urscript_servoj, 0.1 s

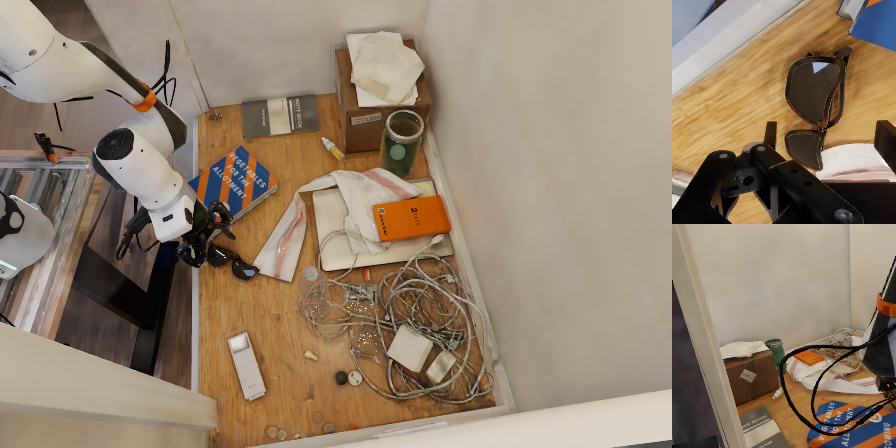R joints 23 22 -8 -150 57 194 -15, 468 -14 50, 32 -16 -93, 44 90 0, 73. Camera 731 -393 946, -1 45 -89, 100 2 0
servoj([0.4053, 0.3817, -0.1450, -2.6176, 0.9924, 3.3930, -0.2689])
rq_move(43)

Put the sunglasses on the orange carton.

servoj([0.3913, 0.3902, -0.1402, -2.6085, 0.9861, 3.4077, -0.2677])
rq_move(42)
